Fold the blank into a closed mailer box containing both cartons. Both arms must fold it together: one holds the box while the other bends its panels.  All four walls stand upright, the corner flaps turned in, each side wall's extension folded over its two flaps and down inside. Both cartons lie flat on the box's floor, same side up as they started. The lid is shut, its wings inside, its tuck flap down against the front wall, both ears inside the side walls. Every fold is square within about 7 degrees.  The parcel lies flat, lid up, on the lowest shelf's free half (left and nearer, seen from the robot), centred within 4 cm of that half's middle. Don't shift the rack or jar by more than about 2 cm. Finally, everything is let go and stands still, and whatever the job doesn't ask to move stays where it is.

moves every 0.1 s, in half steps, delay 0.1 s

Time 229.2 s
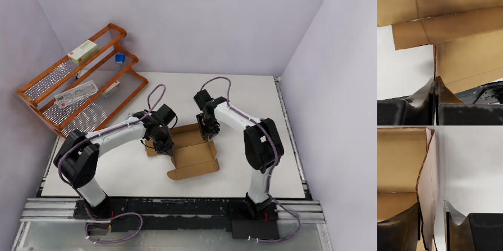C559 R534732370496598518597500523026 L494725346530595513592468524001

R499498496
R498480504
R497462509
R496444515
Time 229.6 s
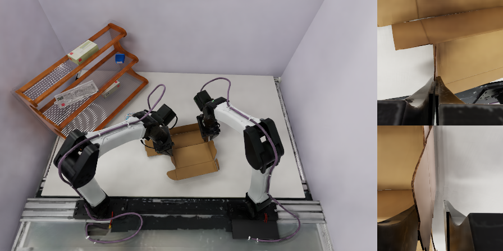C559 R535733369497599516597499524026 L494725346530595513592468524001

R491430523506498501500
R485442543507498503500
R484464556
R483484569
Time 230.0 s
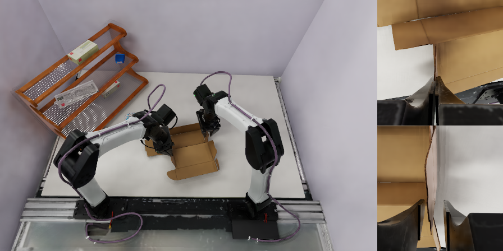C559 R533725372496598518597500525026 L494725346530595513592468524001

R486500574
R489500574
R488494575
R484490573
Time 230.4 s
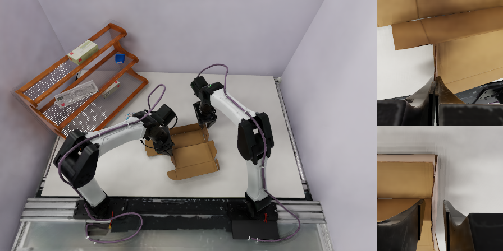C559 R530725382497598517597499526026 L494725346530595512592468524001

R482492570
R476496554501502502495
R471498543501504502494
R462500525503504501487
